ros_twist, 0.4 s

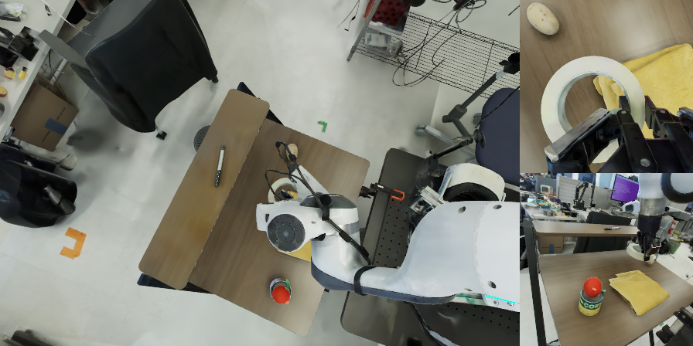R 571 42 118, -10 -30 -95, -92 39 -3, 21. Camera 643 166 949, 9 -21 -97, -92 -38 0

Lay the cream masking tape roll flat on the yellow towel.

twist: {linear: {x: -0.081, y: 0.079, z: -0.045}, angular: {x: 0.00, y: -0.01, z: -0.32}}
gripper: {position: 0.000}
